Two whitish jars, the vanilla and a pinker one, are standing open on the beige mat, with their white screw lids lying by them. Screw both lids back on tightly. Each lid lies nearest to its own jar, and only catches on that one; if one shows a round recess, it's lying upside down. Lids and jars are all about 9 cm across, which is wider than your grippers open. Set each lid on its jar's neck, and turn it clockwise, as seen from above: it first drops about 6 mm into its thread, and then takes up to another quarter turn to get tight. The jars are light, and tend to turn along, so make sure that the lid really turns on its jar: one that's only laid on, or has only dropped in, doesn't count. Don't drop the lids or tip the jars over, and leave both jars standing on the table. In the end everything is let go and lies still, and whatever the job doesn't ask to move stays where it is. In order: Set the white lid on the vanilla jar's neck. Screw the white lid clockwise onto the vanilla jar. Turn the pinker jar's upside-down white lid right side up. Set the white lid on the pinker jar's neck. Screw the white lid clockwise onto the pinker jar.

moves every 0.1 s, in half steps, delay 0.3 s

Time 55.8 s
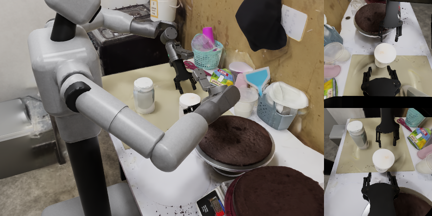C538 R534695500472570565592500539061e504643391 L528694528533571437411501454060e432634591

hold
hold
R503500513 L497500489
R504500524 L494500476
R491502525499498502500 L499500473
R480504520499496504500 L508498479
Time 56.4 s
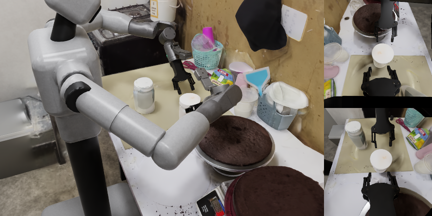C538 R535695501472570565592500539061e505643393 L528694528533571438411501454060e431635591

R476504504 L514498495
R466504495 L518500503
R458504487501496502500 L527500509499500498500
R452502485503496503500e488490468 L532500513
R445502490503494505500e489490470 L536500512499500498500
